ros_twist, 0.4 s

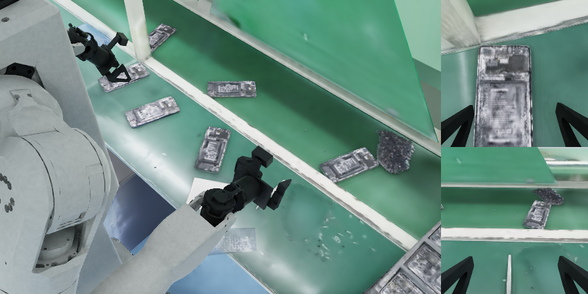R 451 -250 149, 94 0 -34, 0 -100 1, 89. L 486 419 41, 54 -16 -83, -24 -97 3, 89. Camera -64 -564 997, 45 43 -78, 69 -72 0

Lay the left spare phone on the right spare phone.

right_twist: {linear: {x: 0.000, y: 0.000, z: 0.000}, angular: {x: 0.00, y: 0.00, z: 0.00}}
right_gripper: {position: 0.089}
left_twist: {linear: {x: -0.001, y: -0.001, z: -0.028}, angular: {x: 0.00, y: 0.00, z: 0.00}}
left_gripper: {position: 0.089}
